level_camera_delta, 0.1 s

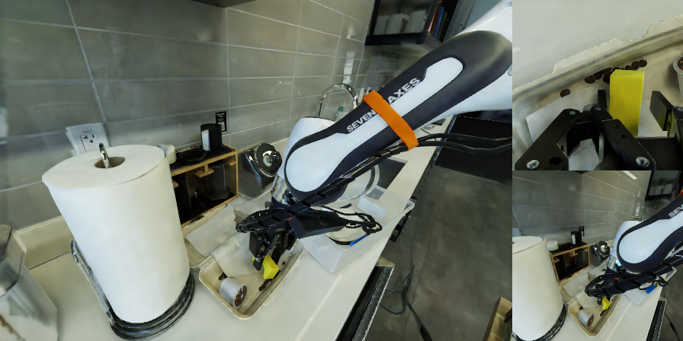R 36 416 330, -26 95 -20, -80 -32 -51, 49. Camera 453, 1 46 89, 100 -3 0

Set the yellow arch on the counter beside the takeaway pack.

R501501501500500500496
